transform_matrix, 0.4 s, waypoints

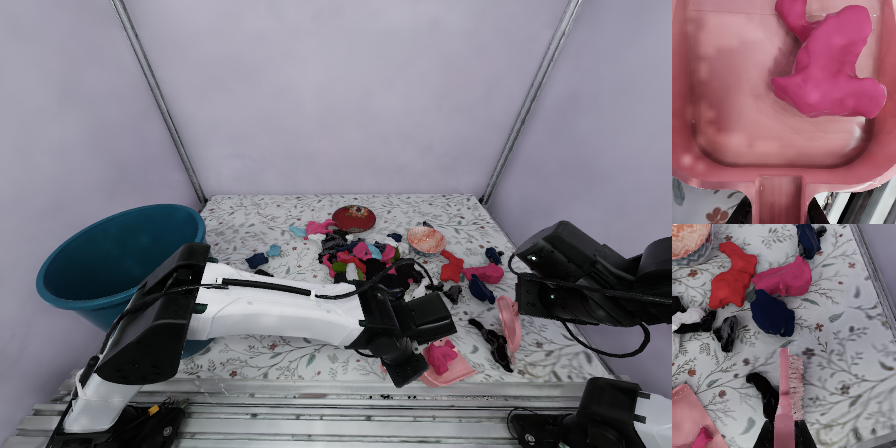R 182 -343 171, 56 -17 -81, -23 -97 5, 7. L 118 -119 44, 15 -34 -93, -92 -40 0, 26. Camera -92 8 579, 77 2 -64, 2 -100 -1
right matrix: 0.796 -0.228 0.561 0.182 -0.156 -0.972 -0.173 -0.343 0.585 0.050 -0.809 0.171; gripper: 0.007
left matrix: 0.369 -0.917 0.153 0.118 -0.850 -0.399 -0.344 -0.119 0.377 -0.003 -0.926 0.044; gripper: 0.026

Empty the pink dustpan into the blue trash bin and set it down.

right matrix: 0.805 0.061 0.590 0.186 0.031 -0.998 0.060 -0.288 0.592 -0.030 -0.805 0.174; gripper: 0.000
left gripper: 0.000
